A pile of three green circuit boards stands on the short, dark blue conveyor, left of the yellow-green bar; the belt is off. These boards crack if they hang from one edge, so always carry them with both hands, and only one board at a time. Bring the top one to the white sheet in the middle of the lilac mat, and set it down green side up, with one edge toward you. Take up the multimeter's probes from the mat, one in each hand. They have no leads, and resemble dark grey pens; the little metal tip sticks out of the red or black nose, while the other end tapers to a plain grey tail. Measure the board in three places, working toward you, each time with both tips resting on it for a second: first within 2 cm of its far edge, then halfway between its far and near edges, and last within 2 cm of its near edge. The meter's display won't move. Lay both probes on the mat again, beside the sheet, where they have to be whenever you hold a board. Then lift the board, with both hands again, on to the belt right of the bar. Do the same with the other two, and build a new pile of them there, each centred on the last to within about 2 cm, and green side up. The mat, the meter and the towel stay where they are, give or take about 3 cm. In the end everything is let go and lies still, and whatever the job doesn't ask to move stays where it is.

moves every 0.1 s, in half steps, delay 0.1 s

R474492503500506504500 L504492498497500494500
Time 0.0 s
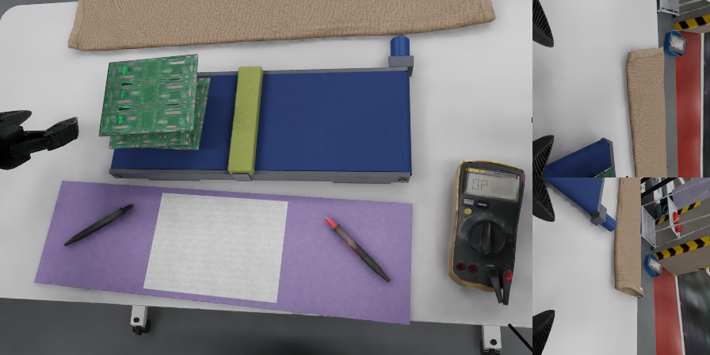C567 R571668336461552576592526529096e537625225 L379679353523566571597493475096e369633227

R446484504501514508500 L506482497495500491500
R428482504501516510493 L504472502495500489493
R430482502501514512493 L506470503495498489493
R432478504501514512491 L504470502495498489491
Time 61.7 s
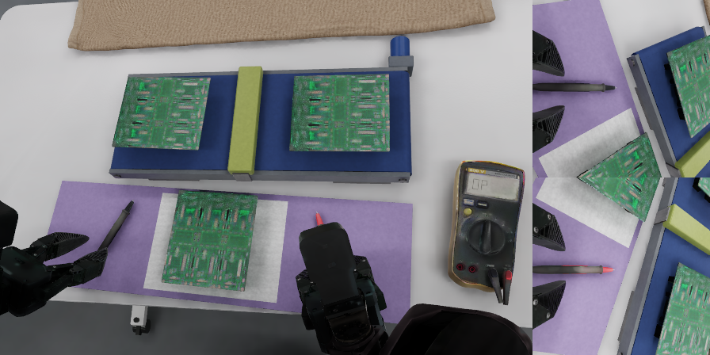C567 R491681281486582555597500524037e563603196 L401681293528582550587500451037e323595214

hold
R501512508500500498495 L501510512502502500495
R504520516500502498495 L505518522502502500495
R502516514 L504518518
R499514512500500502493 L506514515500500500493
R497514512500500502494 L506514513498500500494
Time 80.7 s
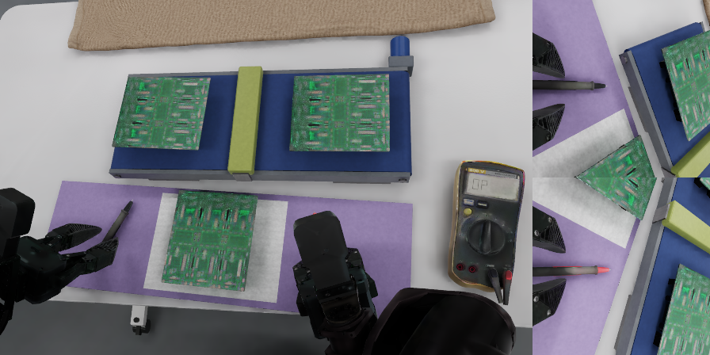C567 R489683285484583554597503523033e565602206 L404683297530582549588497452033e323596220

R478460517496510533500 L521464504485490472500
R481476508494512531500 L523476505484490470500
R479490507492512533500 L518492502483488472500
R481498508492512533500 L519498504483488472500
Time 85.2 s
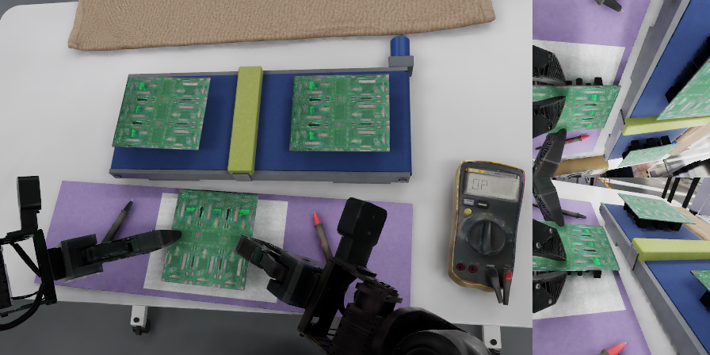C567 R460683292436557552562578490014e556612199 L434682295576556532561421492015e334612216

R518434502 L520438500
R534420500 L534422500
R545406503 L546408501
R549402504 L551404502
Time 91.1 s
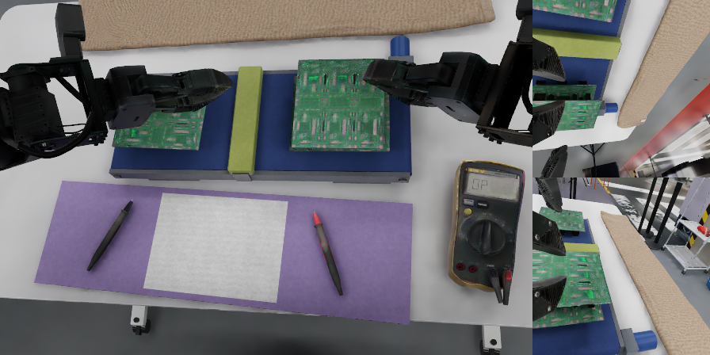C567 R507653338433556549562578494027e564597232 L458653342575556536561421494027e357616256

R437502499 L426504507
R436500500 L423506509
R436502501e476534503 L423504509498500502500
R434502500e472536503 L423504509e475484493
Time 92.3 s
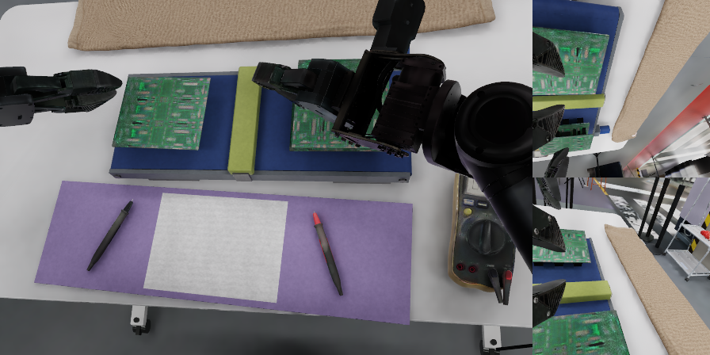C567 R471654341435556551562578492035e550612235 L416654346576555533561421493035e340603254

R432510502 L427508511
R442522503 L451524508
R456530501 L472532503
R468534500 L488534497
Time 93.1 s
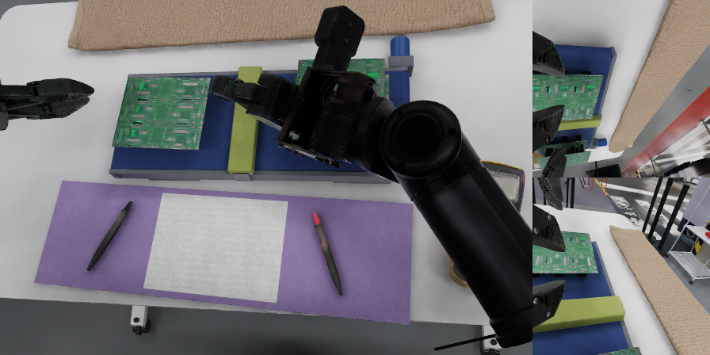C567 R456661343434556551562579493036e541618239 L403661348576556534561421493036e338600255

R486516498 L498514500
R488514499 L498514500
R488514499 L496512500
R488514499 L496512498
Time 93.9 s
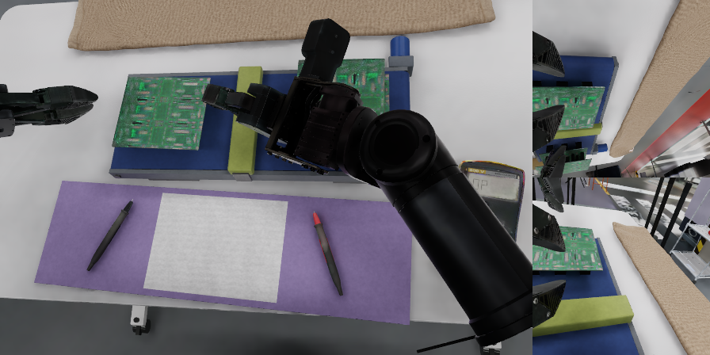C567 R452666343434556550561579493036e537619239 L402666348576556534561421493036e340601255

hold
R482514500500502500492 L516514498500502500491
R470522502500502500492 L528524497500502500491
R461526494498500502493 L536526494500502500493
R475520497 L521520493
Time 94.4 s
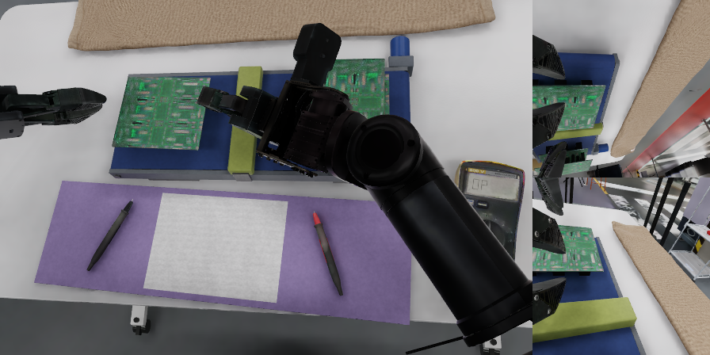C567 R448668343435556551561579493030e535620240 L405668349576556534561421492029e341603256

R482518498 L519518492
R484516500 L515516494
R484512500 L517514494
R484508500 L513514494
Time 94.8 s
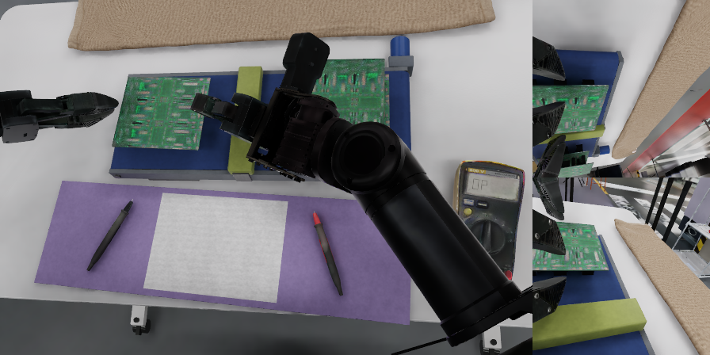C567 R445671343435556551561579492028e532622240 L408671348576556534561421492028e342605256

R486508502 L513514494
R486508502 L513514494
R488508501 L513514494
R490504501 L507510495
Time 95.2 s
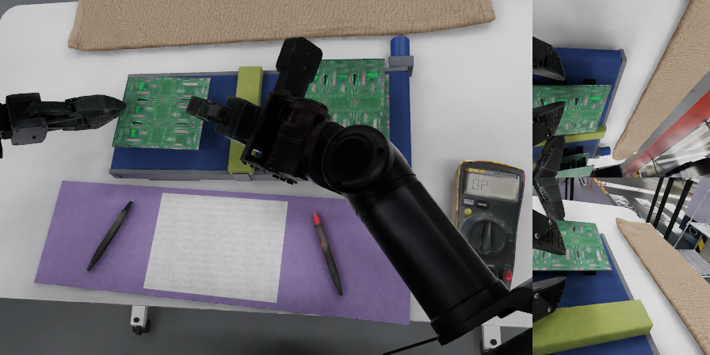C567 R442673343435556551561579492028e530622241 L411672348576556534561421492028e343606256

R494502501500500500472 L504506496498500500472
R498500500500500500472 L502504496500500500472
R500498500500500500480 L502504496500500500481
R498498500500500500488 L500504496498500500487
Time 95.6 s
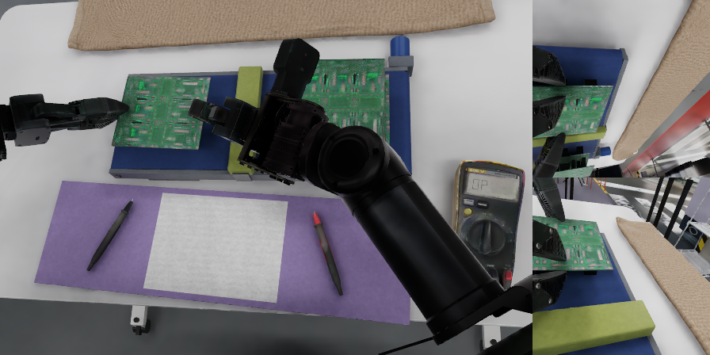C567 R442674343435556551561579492013e530622241 L412673348576555534561421492014e344606256

R498498500500500500488 L500504496498502500487
R498498500500500500488 L502504496500502502487
L502502498
hold
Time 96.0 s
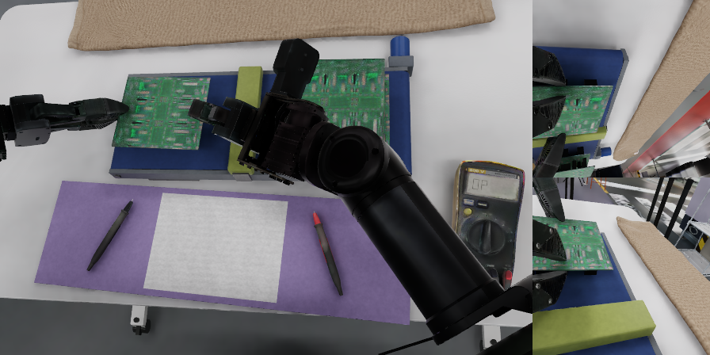C567 R442674343435556551561579492013e530622241 L411673347576556534561421492014e344606256

hold
hold
R498484500 L500488498
R498468500 L500472498
R498446502 L502450500
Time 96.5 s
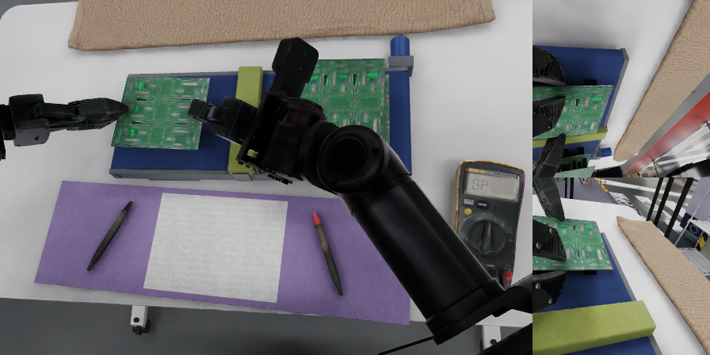C567 R442673343435557551562578491013e530622241 L411672347576556534562422492014e343606255

R500434502 L502438500
R500454504 L502458502
R498480502 L500484500
R498496500
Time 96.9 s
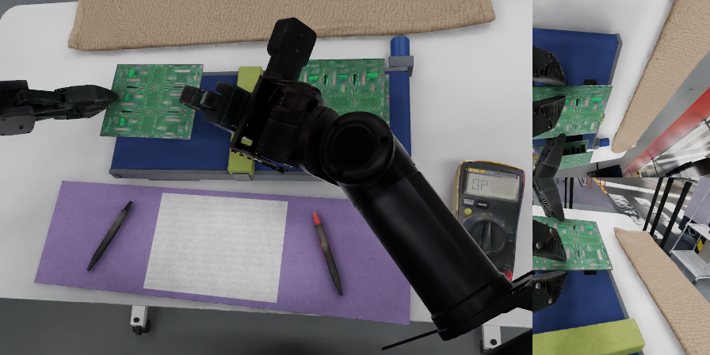C567 R442664343435557551562578491013e531622241 L411663347576556534562422492014e341604254

R500496500
R500496500
R500496500
R500496500
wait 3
R509498475 L511500475
R518500450 L520502449
R523504435 L527508434
R522506433 L526508430
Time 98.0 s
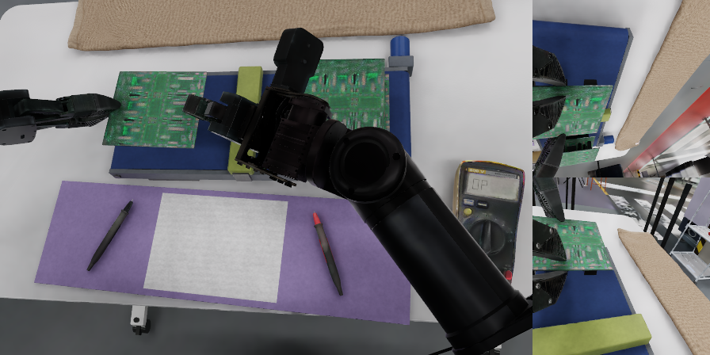C567 R444663337435556551561578492013e535622236 L414663341576556534561421492014e338605249

R522504433 L526506432
R522504431 L524506433
R522504431 L524506433
R522504431 L524506433
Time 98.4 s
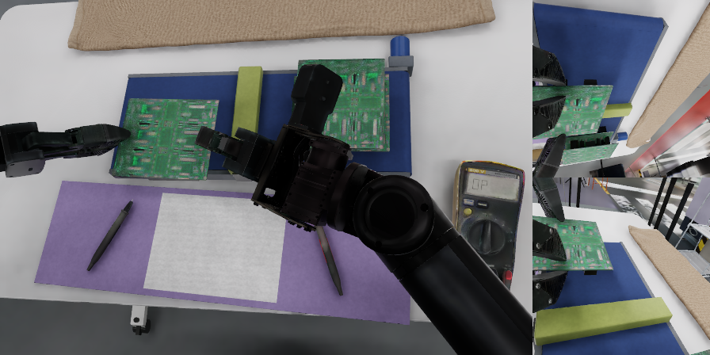C567 R449664325435556551562578492013e542622224 L419663329576556534561421492014e333606239

R522504431 L524506433
R522504433e525490435 L524504433e490504451
R522504433e525486435 L524504433e492504453
R522504433 L526504432
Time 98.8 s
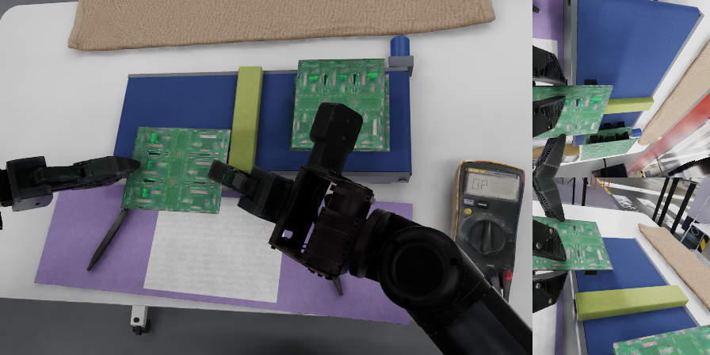C567 R454664312435556551561578492013e549619212 L424663316576556534562422492014e330605229

R522504431 L526504432
R522504431 L526506432498502498490
R520516433 L525518435
R519528437 L523528439
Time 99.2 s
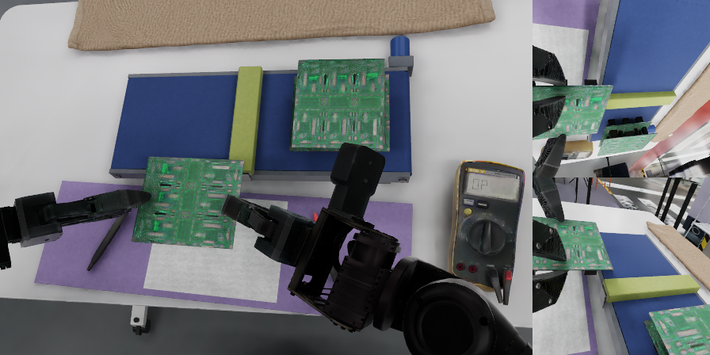C567 R459665299435556551561578492013e554614202 L429664304576556533561421492014e329605221

R513546452 L517544454
R508552469 L513552470
R504542479 L508542481
R501536488 L503534492
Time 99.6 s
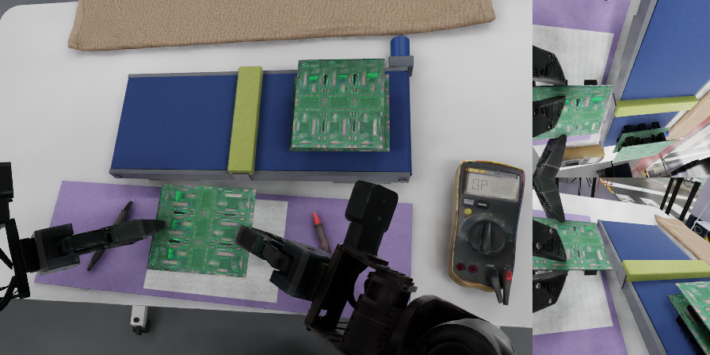C567 R462672292435556551562578492013e556611195 L432672296576556533561421491014e330607216

R498532496 L502532498
R498532496e483516492 L502530500
R498524500e485514492 L502522502
R498520498 L502518502
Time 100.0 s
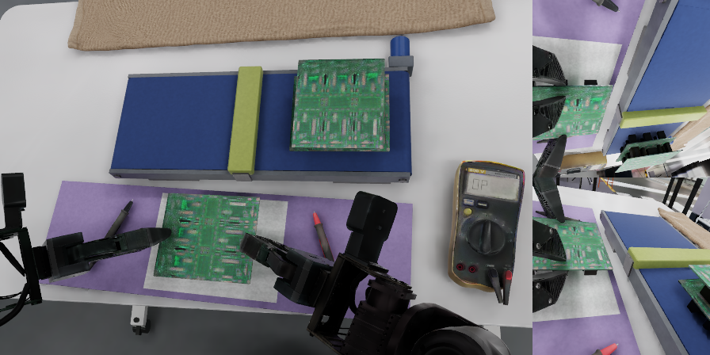C567 R462678291435556551562578492013e554613194 L432678295576556533561421492014e332609215

R498516498 L502516500
R498516498 L502514500
R498516498 L502514502
R498516500 L502516502
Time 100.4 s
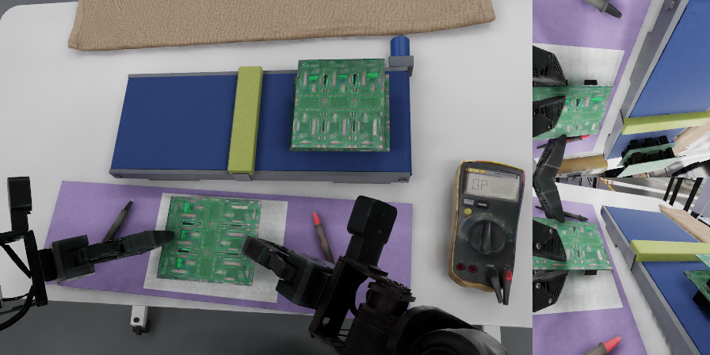C567 R462681291435556551561578492013e553614194 L432682295576556533561421492014e333610215

R498512500 L500510502
R496506500500502500514 L500504502500500500514
R496504498500502500514 L502502502500500500513
R498504496498500500512 L502502502500500500511
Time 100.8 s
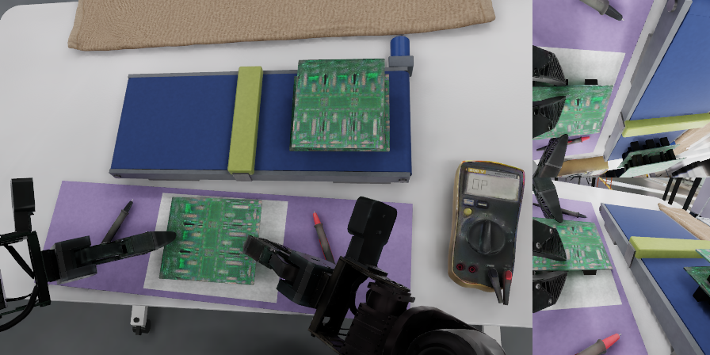C567 R462682292435556552561579492017e552615194 L432683294577556532561421492018e334611215

R501508494498500498505 L495498513
R504510496 L495498513
R504508496 L495500511e505506495
R502506496 L497500506
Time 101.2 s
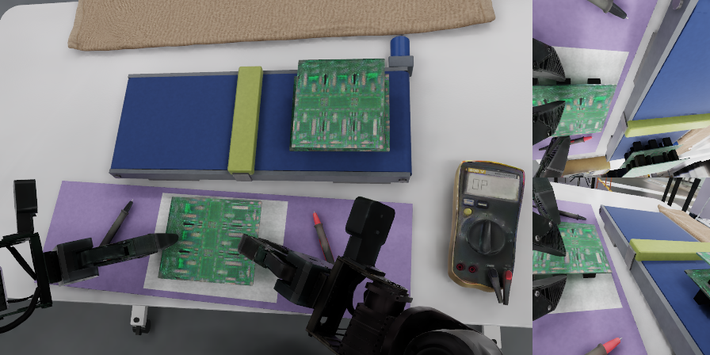C567 R461682291435556552561579492025e552615194 L432683294577556532561421492025e334611215

R502506496
R502504498
hold
hold
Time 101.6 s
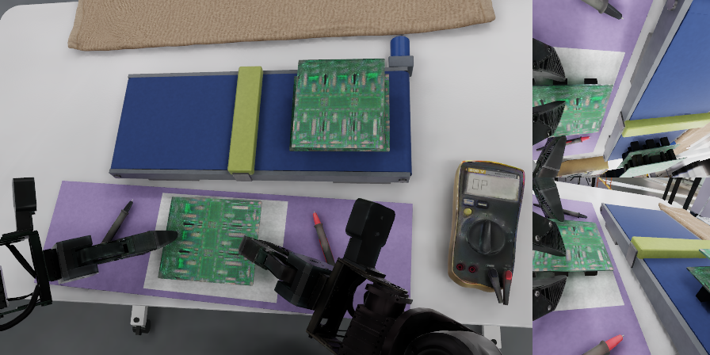C567 R462683291435556552561579491025e553614194 L432683295576556532561421492025e334611215

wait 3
R522482497 L478484503
R544466495 L456466505500500502500
R552468494506494483500 L448466506510506515500
R545478489509490471500 L456476501515510526500
R533482488508488467506 L465484496518512530505
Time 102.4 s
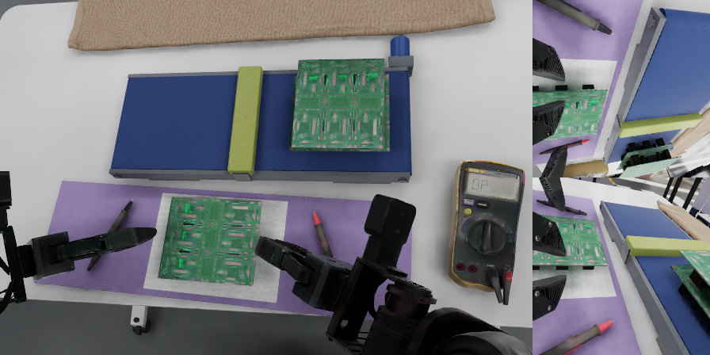C567 R470679289439560551567574494025e558609193 L424679296573560533566426488025e329605215

R529488489508488467506 L471488495518512530505
R525490489510488467506 L473492493518512530506
R527492491510488467500 L473492493518512530500
R525494487508488467500 L471496493518512530500
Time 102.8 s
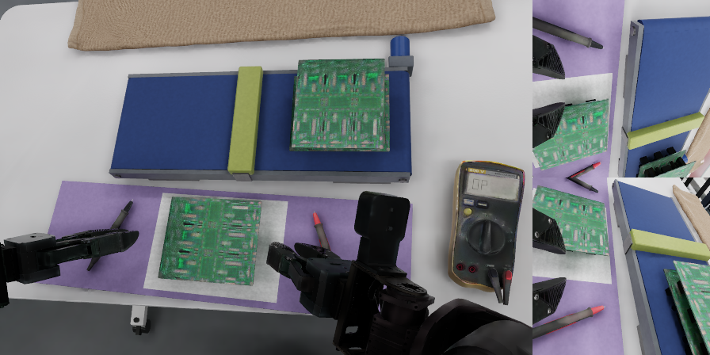C567 R476677287451571551584555503031e563603195 L417678295560571536580446474031e324598216

R527496489510488465500 L471498493518512530500
R525498491510488467500 L471500493518512530500
R525502489508488467500 L471502493518512530500
R525504489508488469506 L473506491515512528506e496492496
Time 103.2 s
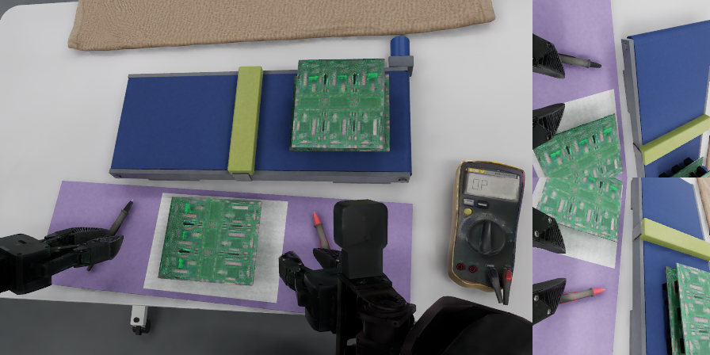C567 R483678284467579552594531513031e565601197 L409678295546578542587470462032e322593217

R521504491509488473506 L478510486511510523506e500496496
R517504494506492479505 L485506492510506517500
R512502497504494483500 L487506493508506513500
R510502499505494487500 L491506491505506511500
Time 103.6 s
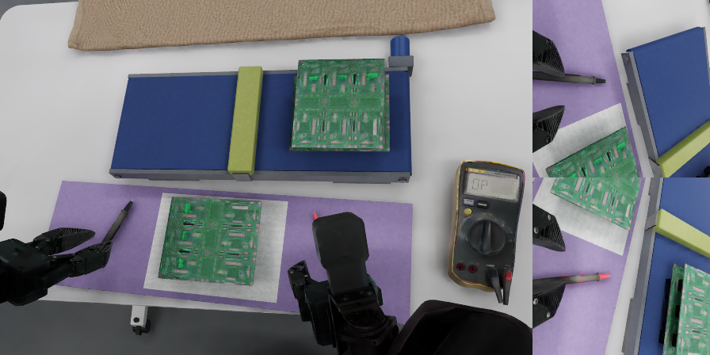C567 R488680282478582554597513520037e565601198 L404679294535581547589488455037e321592216

R508502497505496489500 L489506495505506511500
R510504497503496488500e493510495 L491506493505506511500
R507504495503494488500 L491506495505504511500
R504500500503496492500 L496502496505504507500
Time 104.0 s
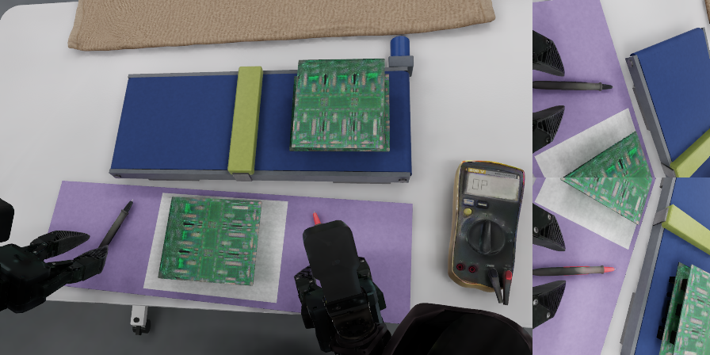C567 R491681281484582555597503523037e565601198 L401681294529582549588498452038e321592216

hold
hold
R498496504 L504500498
R498496504
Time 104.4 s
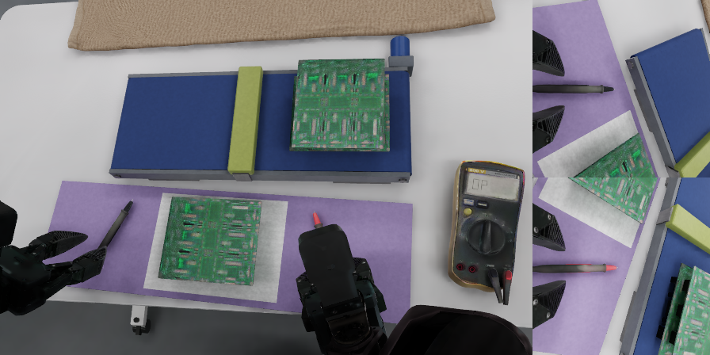C567 R491681281486582555597500525037e564602198 L400681294528582550587501451038e321592216

R498498502
hold
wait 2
R499510512500500500496 L501510512500500500495
R500518520 L504518520500502500495
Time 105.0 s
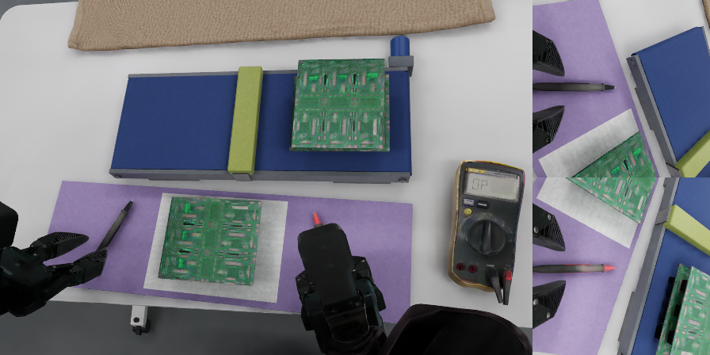C567 R491681282486582555597500525037e564602198 L401682293528582550587500451037e321592216

R502516518 L502516518
R500514514500500500493 L502512516500500500493
R498514514500500500493 L504514514500498500494
R499514512500500500495 L506514513
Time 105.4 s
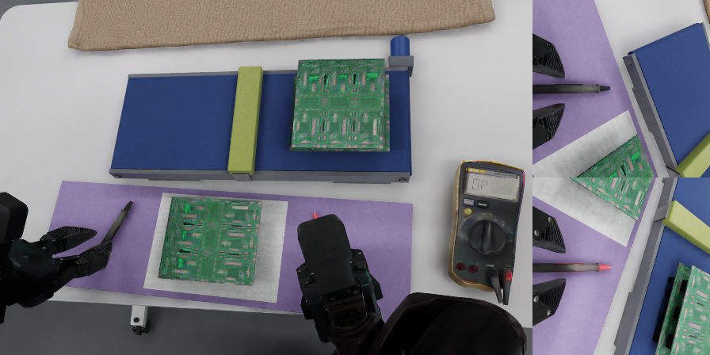C567 R491684285486582555597500525031e562605199 L402685296529582550586500450031e323596217

R499512510 L505512511
R499510508 L503510510
R501512508500500500495 L501510508
R501514506500500500495 L499514506
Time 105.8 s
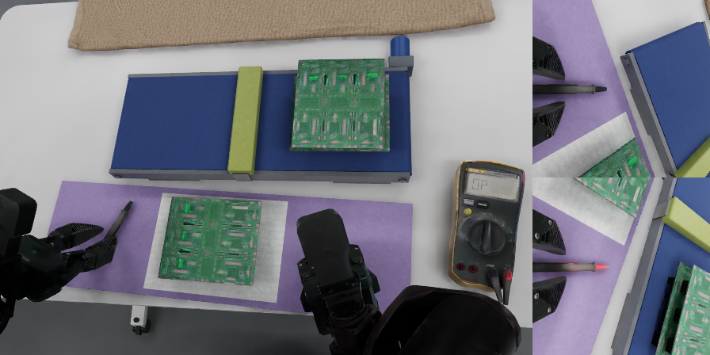C567 R490686287485582556597500525028e561607200 L403687298529582550587500450028e325600217

R502510502 L498510504
R500506500 L500506500
R502504502500500500475 L500502500500500500472
R502502500500500500476 L498502500500500500472
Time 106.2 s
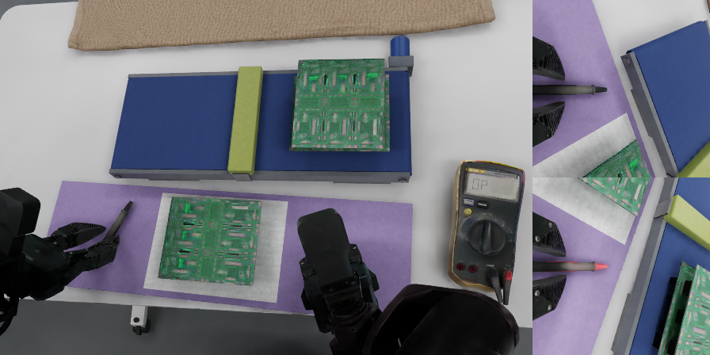C567 R490688287485582555597500525020e560608200 L403688299529582550587500450024e326601218

R502500500500500500484 L498502500500500500480
R502502500500500500488 L498502500498500500489
R500502500500500500488 L498502500498500500489
R502502500500500498488 L498500502500500500489
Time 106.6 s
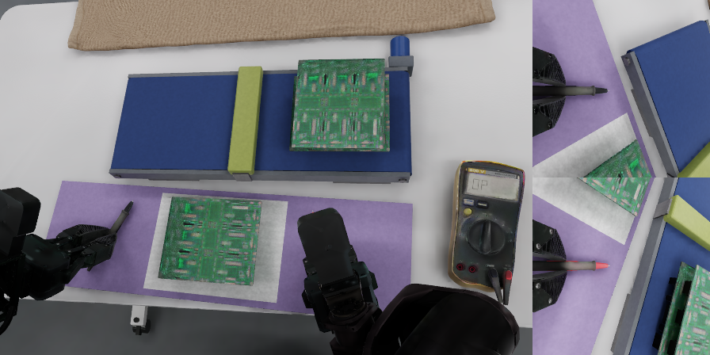C567 R490688288485582556597500525012e560608200 L403688299529582550587500450012e326601218

hold
hold
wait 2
R496458500489506509504 L504460498487492493504
R492416501478514519500 L508418497476484487500
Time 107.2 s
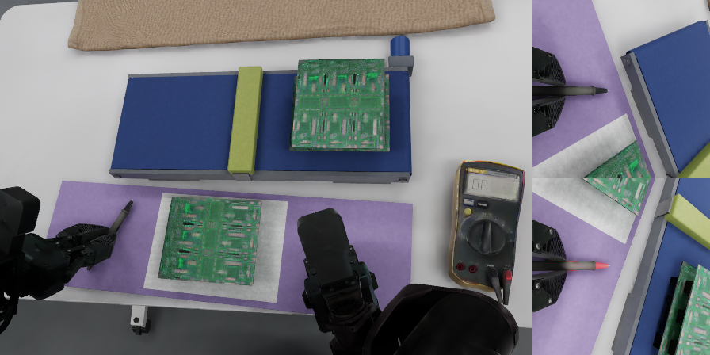C567 R490687286485583553597502524012e560608201 L403688298529583547587497451012e326601218

R486416520480516520500 L518416518478484486500
R477448525482516520500 L527444521478482484500
R466474518478516523500 L538470514476480483500
R462484519477516523500 L540482511474480485500
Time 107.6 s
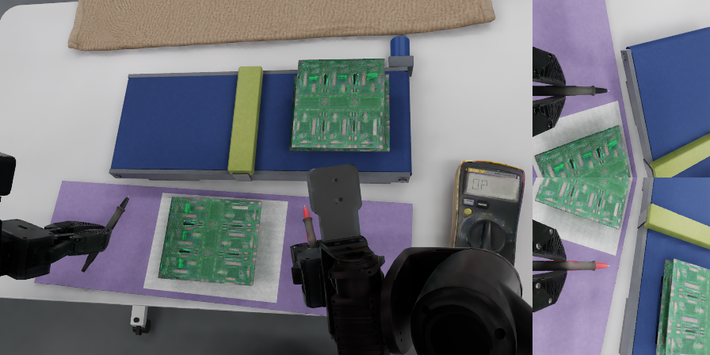C567 R485675287477589540597520512012e560609206 L408675297534588534591479465012e327602224

R464488518476516521500 L543488507472482483500
R460488517477516523500 L543488509472482483500
R459488515477516523500 L541488507472480485500
R461488515476516521500 L545488505472480483500
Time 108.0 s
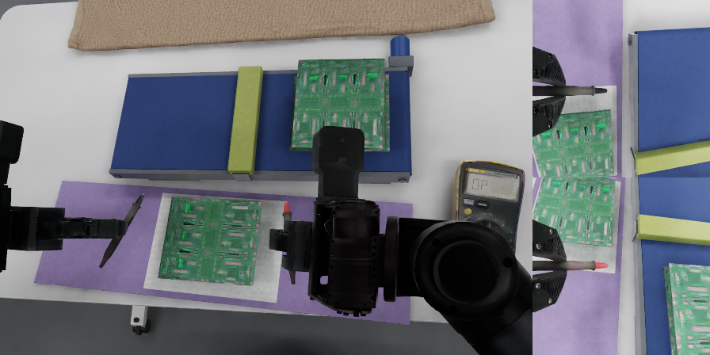C567 R477673289466590527593537495012e555614213 L416673297540589520591462485012e333608230

R459488513474516521500 L545490503472482483500
R459488513475516523500 L543490503472482485500
R459490513475516523500 L543490503472482483500
R461490513475516523500 L544490501472482483500
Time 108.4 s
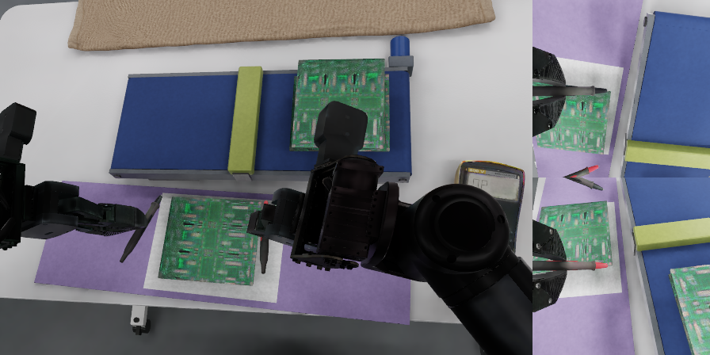C567 R469670291454587515584548477012e550618218 L425670297550587507586450506012e338612235

R477494509486510514500 L525496503483488492500
R481494506489508509500 L524494501485490492500
R474492505486510514500e500498516 L526492499483488490500
R472492505484510514500e500496518 L528494499483488490500
